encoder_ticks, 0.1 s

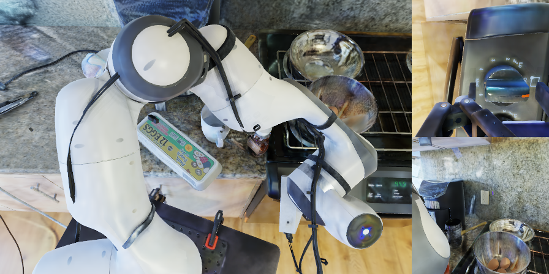R joints -154 -53 106 -142 102 107 -46, 360 -312 -15, 48 16 -86, 83 25 50, 72. Camera 32 -130 798, 43 14 -89, 32 -95 0
293,1440,3253,435,3207,3268,1528,72

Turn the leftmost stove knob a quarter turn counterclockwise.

297,1438,3252,432,3207,3273,1528,31
